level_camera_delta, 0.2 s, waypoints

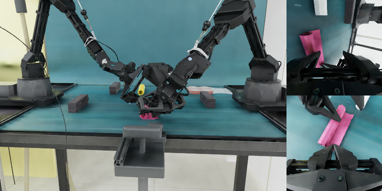R 37 250 758, -27 69 67, 93 -1 38, 0. L 37 202 842, 83 55 -5, 55 -84 -4, 66. Camera 265, 0 23 97, 100 0 0

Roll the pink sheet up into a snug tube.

R502507501498502499500 L500506498501501502502
